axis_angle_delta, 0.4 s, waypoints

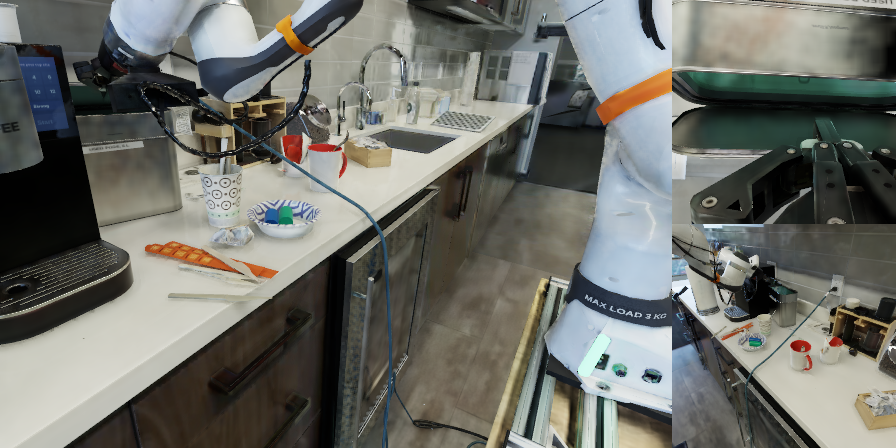R 848 232 255, 86 -14 -49, 16 99 -1, 0. Camera 87 641 336, 48 -78 -40, -84 -54 5

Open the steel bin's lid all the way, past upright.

position: 6.9 -0.2 4.2; rotation: 0.05 -0.53 0.85 12.5; gripper: 0.0
